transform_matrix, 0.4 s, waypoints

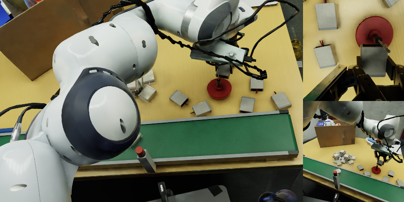R 680 -313 83, -3 -1 -100, 41 91 -2, 41. Camera 109 -225 871, 53 16 -84, -6 -97 -22
matrix: -0.909 0.415 -0.030 0.680 0.415 0.910 -0.011 -0.313 0.022 -0.023 -0.999 0.083; gripper: 0.041

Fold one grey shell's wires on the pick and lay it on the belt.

matrix: -0.920 0.391 0.000 0.680 0.391 0.920 0.001 -0.313 0.001 0.001 -1.000 0.085; gripper: 0.001
